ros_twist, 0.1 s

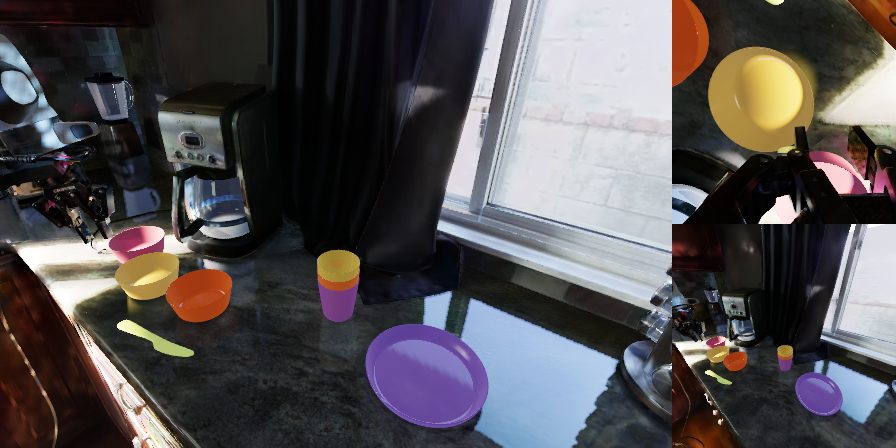R 370 338 132, 15 -15 -98, -68 70 -21, 36. Camera 209 -399 480, 68 56 -47, 64 -77 1

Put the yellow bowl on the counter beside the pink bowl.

twist: {linear: {x: 0.000, y: 0.000, z: 0.000}, angular: {x: 0.00, y: 0.00, z: 0.00}}
gripper: {position: 0.036}
